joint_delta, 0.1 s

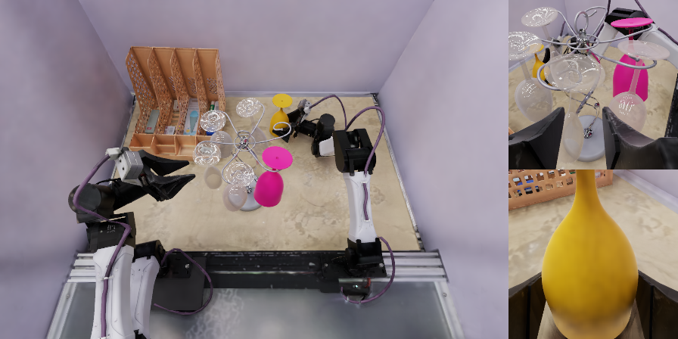R joints 5 152 89 70 -59 8, 558 -101 42, 43 90 5, 90 -42 -6, 79. L joints 13 27 29 19 72 -21, 179 173 333, 48 -87 10, -87 -49 0, 35. Camera -112 11 856, 48 -1 -87, -1 -100 0

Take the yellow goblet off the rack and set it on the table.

R504513526516510504485 L500500500500500500501
